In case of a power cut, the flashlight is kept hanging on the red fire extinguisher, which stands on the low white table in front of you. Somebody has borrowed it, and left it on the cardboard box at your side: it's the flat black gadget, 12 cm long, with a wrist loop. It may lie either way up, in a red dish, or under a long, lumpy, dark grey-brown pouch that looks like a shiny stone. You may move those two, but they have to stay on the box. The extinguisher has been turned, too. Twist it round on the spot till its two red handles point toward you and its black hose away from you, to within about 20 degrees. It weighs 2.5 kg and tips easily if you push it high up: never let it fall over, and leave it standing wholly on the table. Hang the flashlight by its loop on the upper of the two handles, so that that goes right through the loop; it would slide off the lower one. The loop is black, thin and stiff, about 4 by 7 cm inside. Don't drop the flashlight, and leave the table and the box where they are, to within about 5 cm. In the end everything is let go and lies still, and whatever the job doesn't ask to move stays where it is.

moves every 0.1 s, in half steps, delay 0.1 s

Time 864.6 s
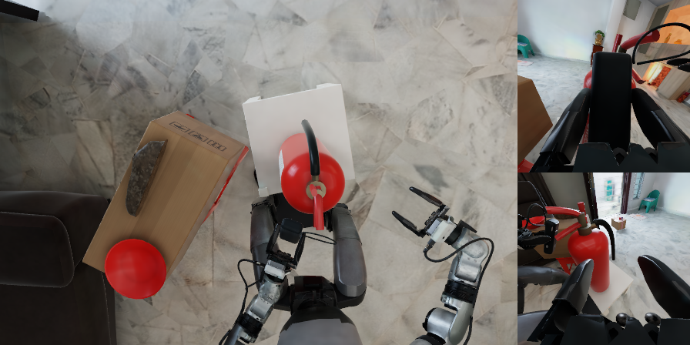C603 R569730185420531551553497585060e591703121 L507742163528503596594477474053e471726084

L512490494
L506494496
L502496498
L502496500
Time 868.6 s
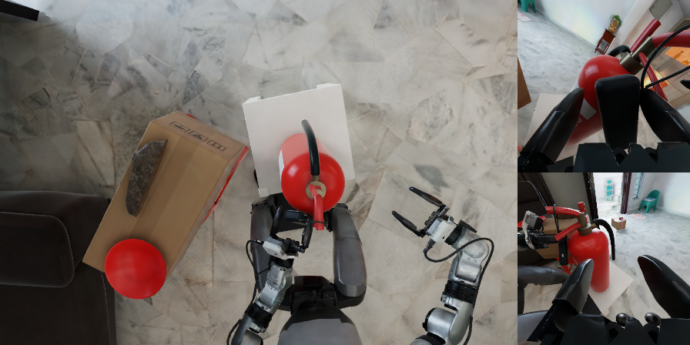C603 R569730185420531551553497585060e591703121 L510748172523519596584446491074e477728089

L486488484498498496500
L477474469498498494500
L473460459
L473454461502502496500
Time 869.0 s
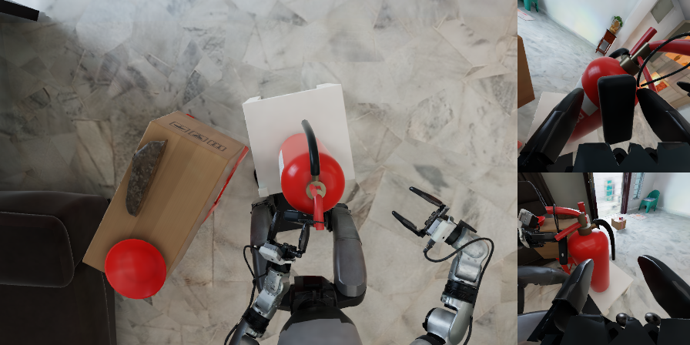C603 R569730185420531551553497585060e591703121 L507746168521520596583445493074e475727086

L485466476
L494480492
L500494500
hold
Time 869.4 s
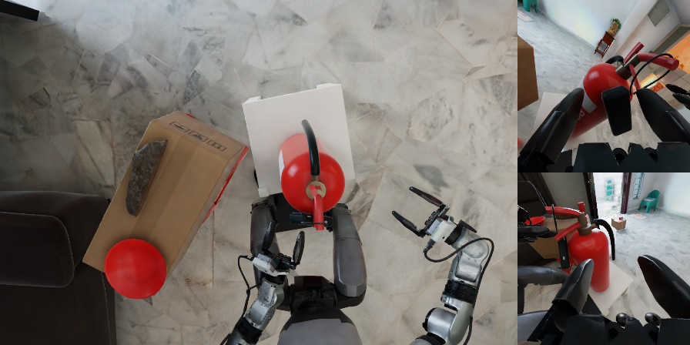C603 R569730185420531551553497585060e591703121 L504741164523518596582443491074e471725082

hold
hold
hold
hold
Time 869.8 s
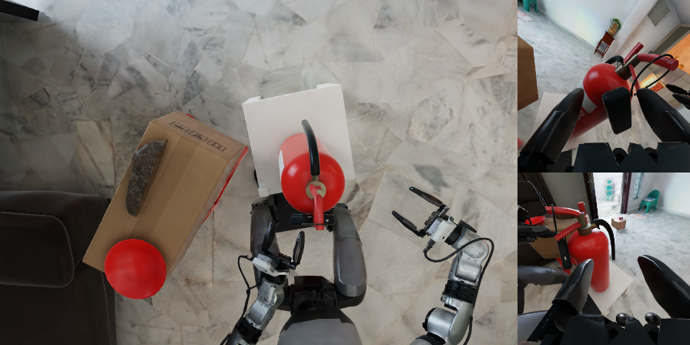C603 R569730185420531551553497585060e591703121 L504741164523518596582443491074e471725082

hold
hold
hold
hold
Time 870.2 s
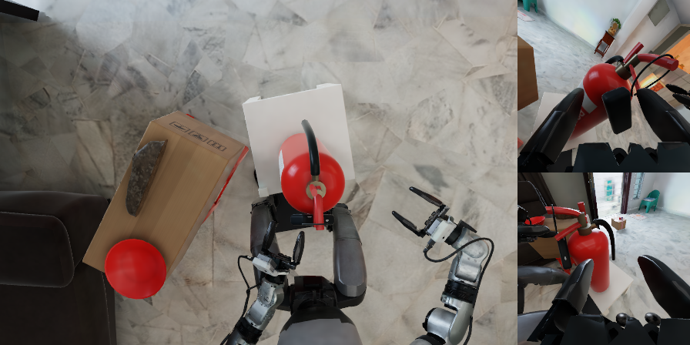C603 R569730185420531551553497585060e591703121 L504741164523518596582443491074e471725082

hold
hold
hold
hold
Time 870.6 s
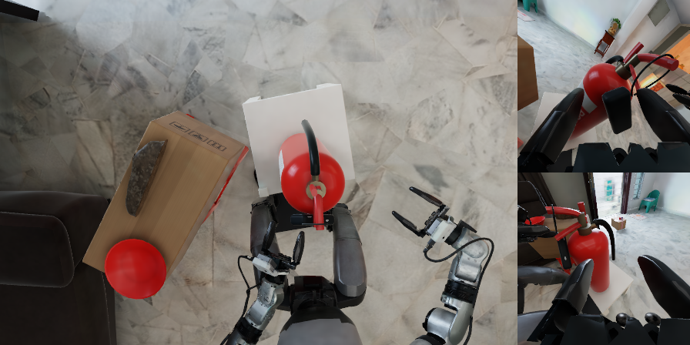C603 R569730185420531551553497585060e591703121 L504741164523518596582443491074e471725082

done
